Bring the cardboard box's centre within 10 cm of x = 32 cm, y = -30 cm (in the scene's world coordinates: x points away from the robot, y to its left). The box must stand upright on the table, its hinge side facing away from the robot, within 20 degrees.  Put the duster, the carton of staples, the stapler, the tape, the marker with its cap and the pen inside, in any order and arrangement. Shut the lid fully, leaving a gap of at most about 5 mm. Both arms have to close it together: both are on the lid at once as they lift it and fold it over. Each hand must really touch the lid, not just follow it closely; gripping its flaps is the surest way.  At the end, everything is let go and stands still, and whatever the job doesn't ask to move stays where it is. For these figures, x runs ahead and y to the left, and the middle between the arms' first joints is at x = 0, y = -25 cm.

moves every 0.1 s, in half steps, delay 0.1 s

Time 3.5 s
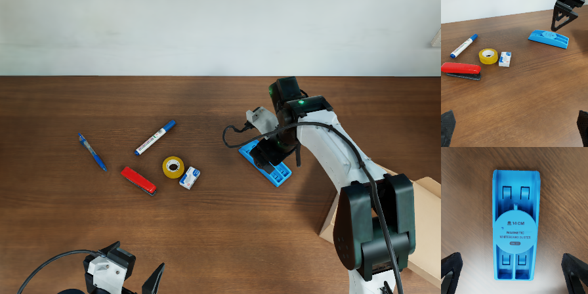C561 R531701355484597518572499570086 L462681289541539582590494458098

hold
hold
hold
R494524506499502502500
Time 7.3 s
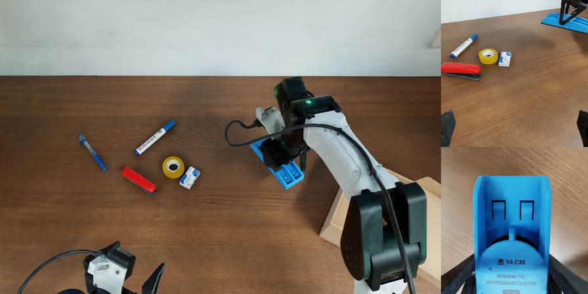C561 R536690349490598519588500547054 L462681289541539582590494458098

R640394451513586481490
R653426441510586478490
R656442436510586478490
R656462429508584477490
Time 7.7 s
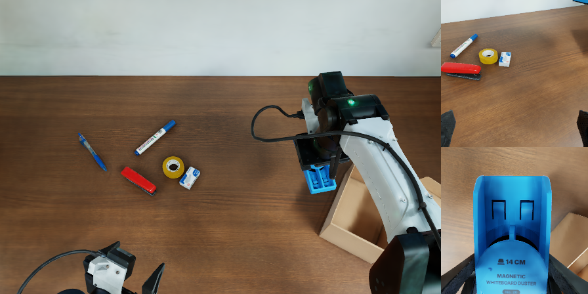C561 R557678339507598520599491507054 L462681289541539582590494458098

R657474425506584477490
R649494427503580476490
R643508429503578476490
R609520448504556480490
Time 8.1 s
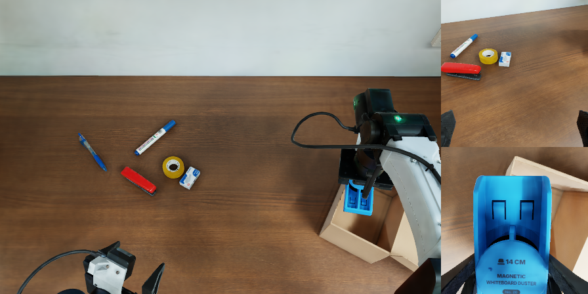C561 R580680326523597510593481468054 L462681289541539582590494458098

R580524467507536483490
R547506483509518487490
R529490491507510489490
R523476501510508491490
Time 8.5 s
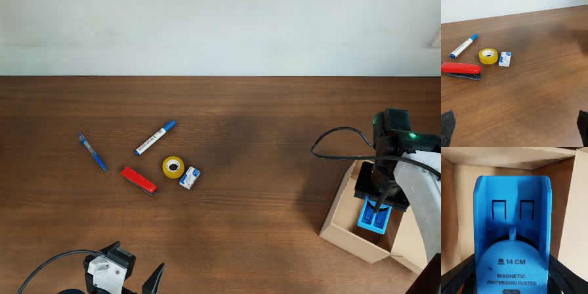C561 R587687322528596505587477457054 L462681289541539582590494458098

R522474504510506493490
R520476504508506493490
R520474504508506493490
R516478504508504493490
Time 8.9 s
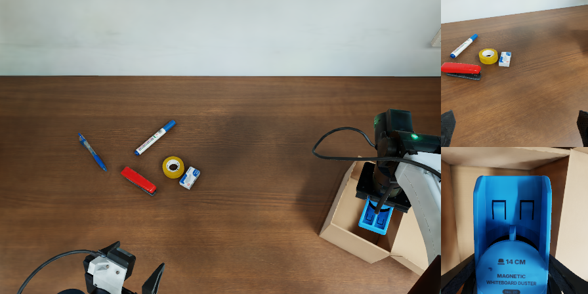C561 R588685321529596506586477455054 L462681289541539582590494458098

R512484505506502494490
R507490504
R503496503
hold
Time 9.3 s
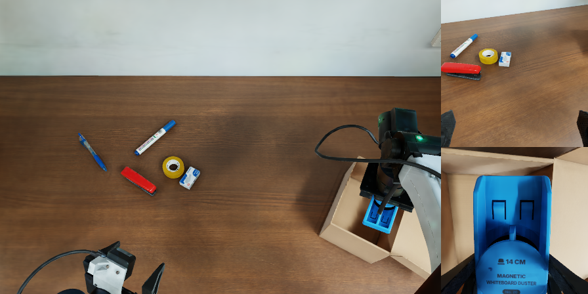C561 R590684322531595508585476454054 L462681289541539582590494458098

hold
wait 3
R501528502501498498490
R501556502503496495490
R498594488497496497490
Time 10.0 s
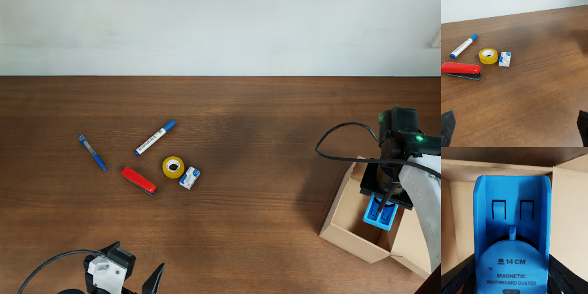C561 R591685325533593514585477452054 L462681289541539582590494458098

R494616475489496499490
R494616475487496500490
R492616473484496501490
R493602471482496501490
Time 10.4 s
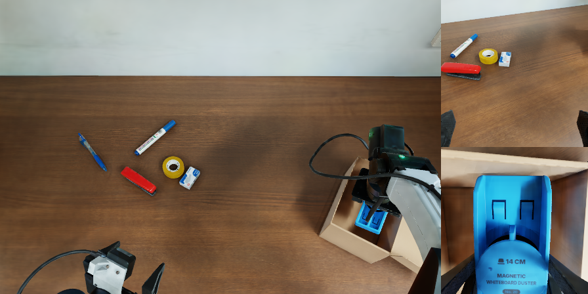C561 R591700325534593516584477451054 L462681289541539582590494458098

R493586471484496501490
R494558475487496500490
R494542473487496500490
R492530475488496502490
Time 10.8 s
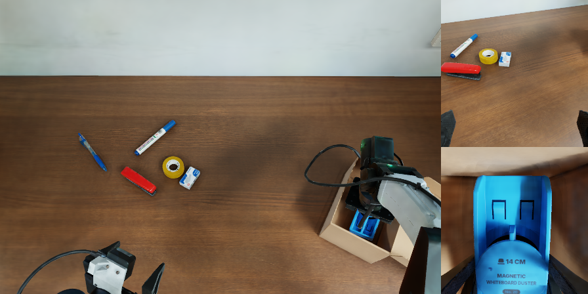C561 R591707325534593514584476452054 L462681289541539582590494458098

R493528477488496502490
R493528477488496502490
R493528477488496502490
R494524479490496501490
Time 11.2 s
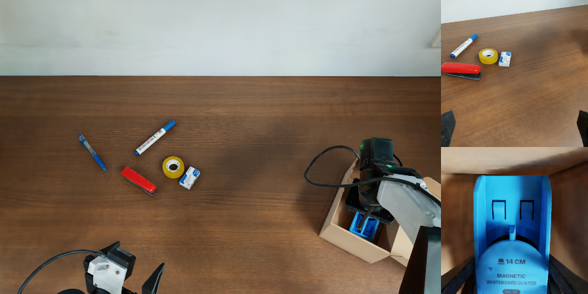C561 R591709323534593512584475452054 L462682289541539582590494458098

R494514487494496500490
R494506495
R496502501
R496502501
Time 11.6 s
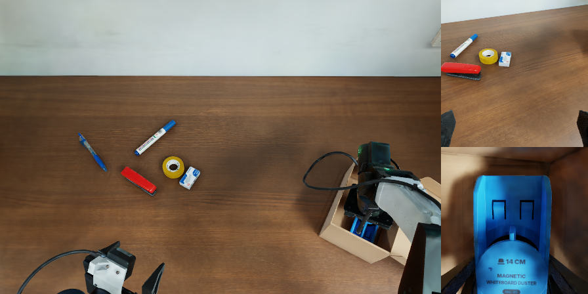C561 R591711321534594510585474454054 L462682289541539582590494458098

hold
hold
hold
hold
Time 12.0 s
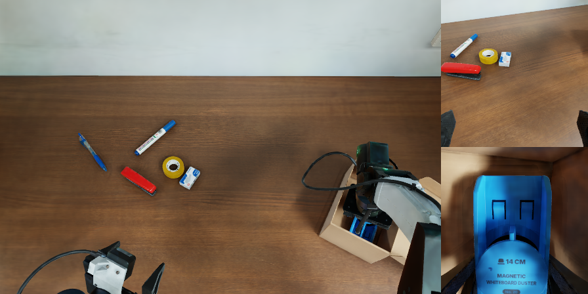C561 R590711322534594510585474455054 L462682289541539582590494458098

hold
R500500500500500500514 L474510539487484506493
R500500500500500500511 L450520576476468511493
R500456500500500500509 L425540609459452515488
R500414500 L412532621457444515491
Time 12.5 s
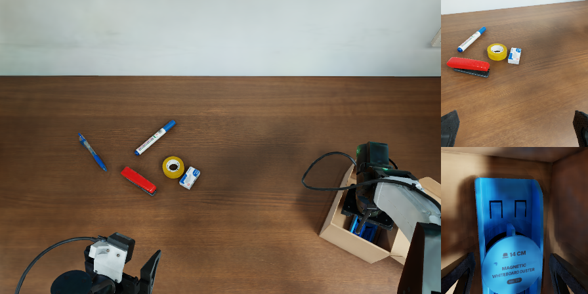C561 R590711320534594508585473455064 L458686299530551580595492469088

R502370514506500500500 L403520634456438513487
R505340538520500498500 L398516638457434511490
R501358529520502498500 L395512643462432507487
R495386510516502499500 L395514643463430503491
